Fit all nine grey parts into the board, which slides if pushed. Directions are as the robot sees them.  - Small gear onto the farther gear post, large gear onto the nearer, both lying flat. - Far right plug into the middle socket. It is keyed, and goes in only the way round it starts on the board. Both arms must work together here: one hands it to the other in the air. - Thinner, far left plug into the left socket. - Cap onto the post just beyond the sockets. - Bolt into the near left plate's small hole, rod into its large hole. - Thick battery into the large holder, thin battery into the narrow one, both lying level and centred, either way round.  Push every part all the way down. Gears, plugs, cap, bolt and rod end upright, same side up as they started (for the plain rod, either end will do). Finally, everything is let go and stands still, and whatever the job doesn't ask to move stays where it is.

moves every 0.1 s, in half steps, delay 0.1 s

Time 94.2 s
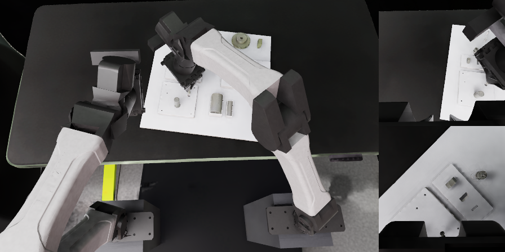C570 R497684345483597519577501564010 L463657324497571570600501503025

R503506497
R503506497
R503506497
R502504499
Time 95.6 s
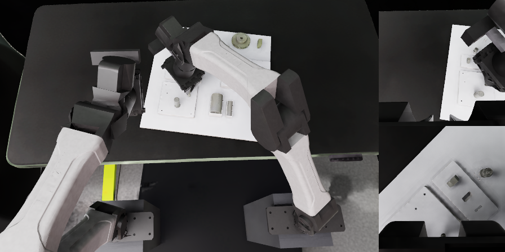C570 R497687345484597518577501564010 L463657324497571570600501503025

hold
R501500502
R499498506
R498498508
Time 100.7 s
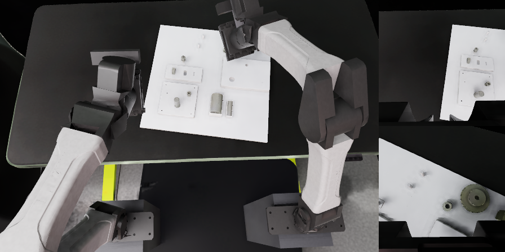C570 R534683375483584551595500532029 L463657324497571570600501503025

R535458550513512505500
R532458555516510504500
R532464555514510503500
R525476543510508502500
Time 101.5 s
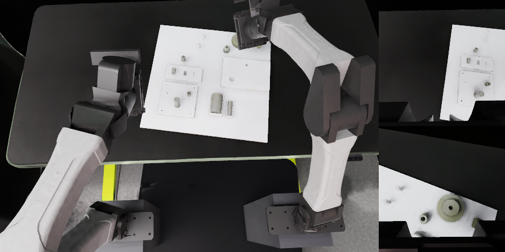C570 R541681382485582556597500525029 L463657324497571570600501503025

R516480537510504502500
R514482536508504502500
R511482531508504502500
R508480527508502502500
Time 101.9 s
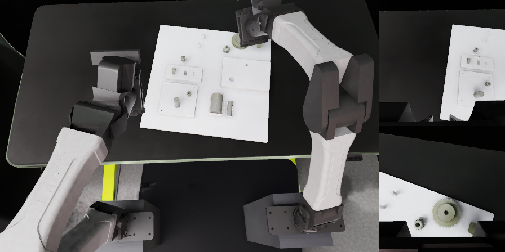C570 R542682385486581557597500524029 L463657324497571570600501503025

R507480520506502501500
R507478520506502501500
R507478520506502501500
R507478520506502501500
R507482514
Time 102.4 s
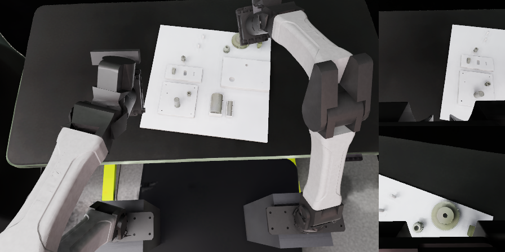C570 R543680387486580558597500523029 L463657324497571570600501503025

R504490507
hold
hold
hold
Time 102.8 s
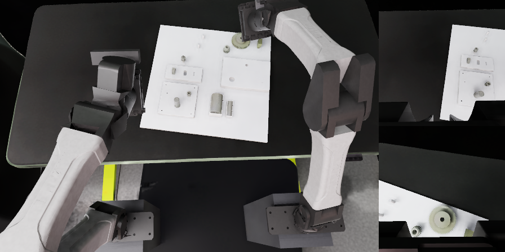C570 R543679388486579559597500522029 L463657324497571570600501503025

hold
hold
hold
hold
R495518513500500500526
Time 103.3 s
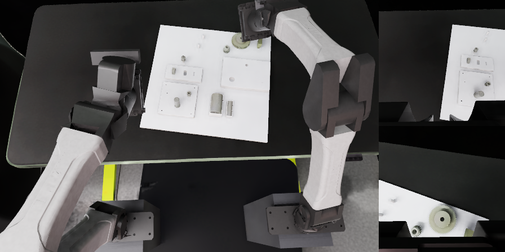C570 R543679388486579559597500522029 L463657324497571570600501503025

R492532525500500500526
R492534523500500500514
R491534520
R490522522
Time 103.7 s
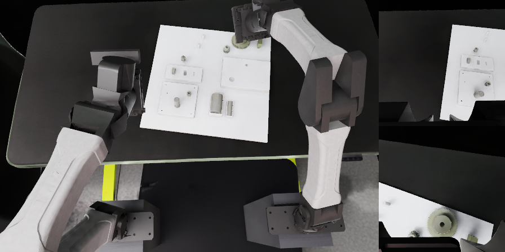C570 R543685391487581557597500522056 L463657324497571570600501503025

R490512526
R490510522
R492510517
R492510515
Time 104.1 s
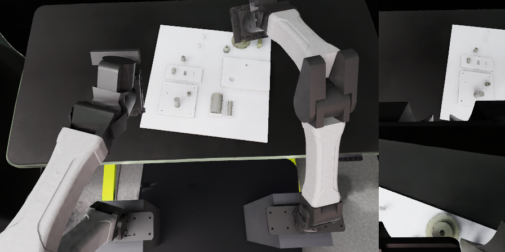C570 R542688394487580558597500522056 L463657324497571570600501503025

R492510515
R492510517
R490510516
R491506512
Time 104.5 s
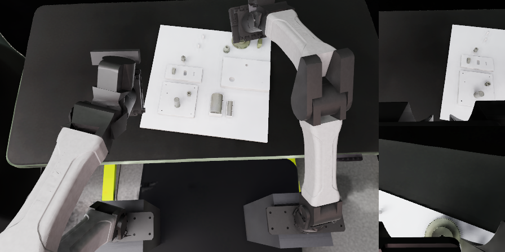C570 R542690396487580558597500522056 L463657324497571570600501503025

R494502507
R495498505
R493496504
R493498504
R493498504
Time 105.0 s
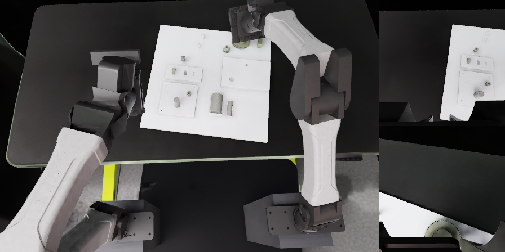C570 R542690396486580559597500522056 L463657324497571570600501503025

R495498503
hold
hold
R500500500500500500460
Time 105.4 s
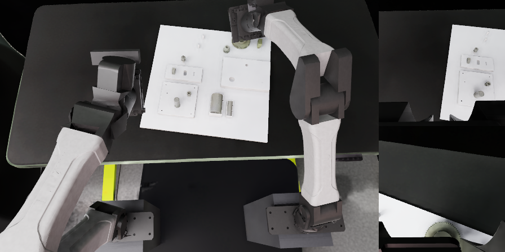C570 R542690397486580559597500522056 L463657324497571570600501503025

R500500500500500500460
R500500500500500500460
R500500500500500500469
R500500500500500500469
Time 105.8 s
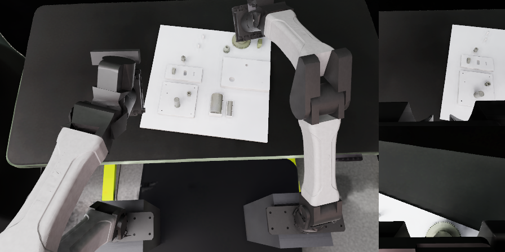C570 R541690397486580559597500522031 L463657324497571570600501503025

R500500500500500500469
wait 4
R500484500
R502466500
R494432499
R486406497504496501490
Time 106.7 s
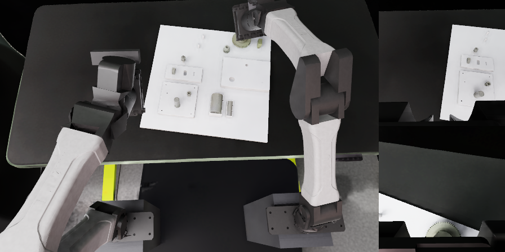C570 R542687396487581558597500522031 L463657324497571570600501503025

R458416494510492502490
R431432487516486504490
R419444476515484506490
R413448469517482506490
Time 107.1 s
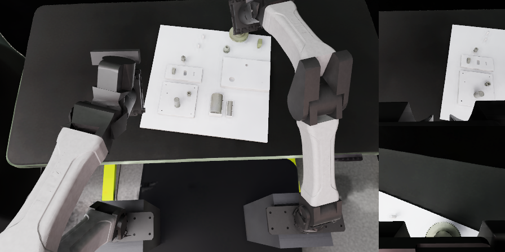C570 R534681396483578560596500527031 L463657324497571570600501503025

R416456465518482509490
R424464465517482508490
R427476462513482505490
R431482463511482505490
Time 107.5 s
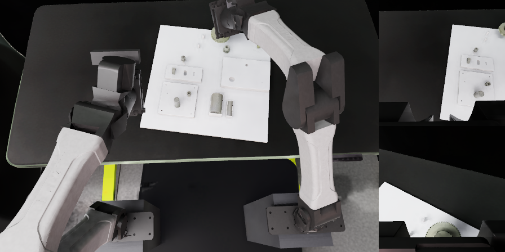C570 R520680394474571565593500536031 L463657324497571570600501503025

R438484467511484505490
R461476472507490504490
R473474475507492504490
R478474482507494504490
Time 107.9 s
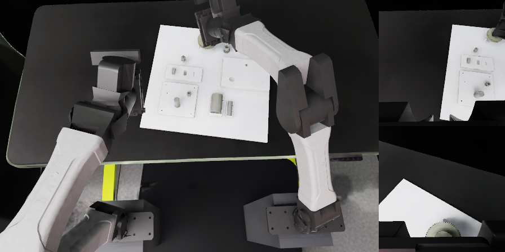C570 R511683391469568566591500542031 L463657324497571570600501503025

R478476480507494504490
R477478478505494503490
R479480476504494501490
R488482481
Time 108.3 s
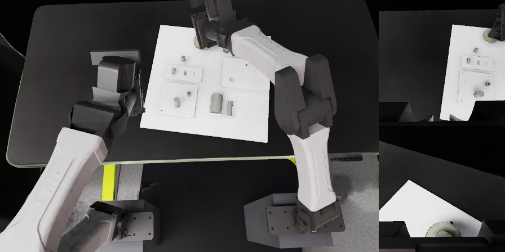C570 R508685390467567567590500544031 L463657324497571570600501503025

R495484486
R499490485
R501496486
R502496484
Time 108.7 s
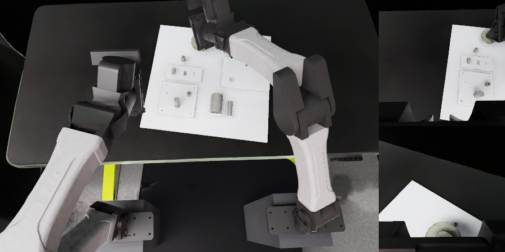C570 R507685390466566568590500544031 L463657324497571570600501503025

R501492486
R502492484
R501490486
R501490486
R501490486
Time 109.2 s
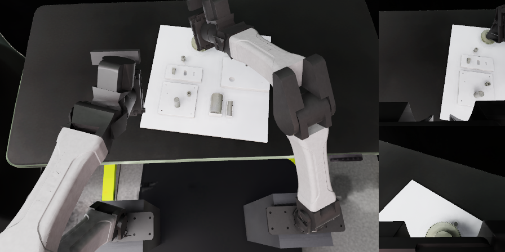C570 R507686390467566568590500544031 L463657324497571570600501503025

R501486488
R500486490
R499486494
R499486498
